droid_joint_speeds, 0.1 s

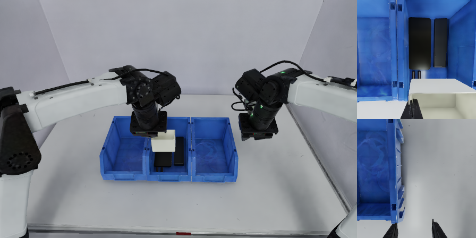R joints 33 96 84 -65 8 32, 310 -227 176, 26 0 -97, 1 -100 0, 39. L joints -51 116 111 -72 -14 -50, 309 82 185, 34 -2 -94, 0 -100 2, 2. Camera -179 -6 675, 76 1 -66, 2 -100 0

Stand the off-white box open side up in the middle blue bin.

[0.00, 0.00, 0.00, 0.00, 0.00, 0.00, 0.58, -0.08, 0.15, 0.22, -0.09, -0.02, -0.07, 1.00]
